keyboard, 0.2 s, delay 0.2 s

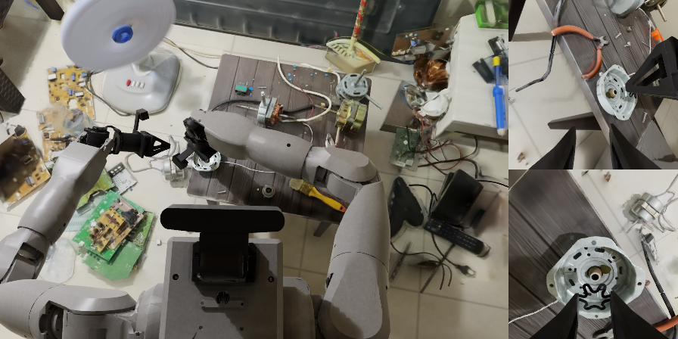R -134 1322 543, -1 100 -2, -69 1 73, 28. L -261 1307 567, 82 54 17, 54 -63 -56, 30. Camera 1384, 1 94 35, 100 -2 0

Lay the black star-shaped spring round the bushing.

R> f7 s1 x6 L> x1
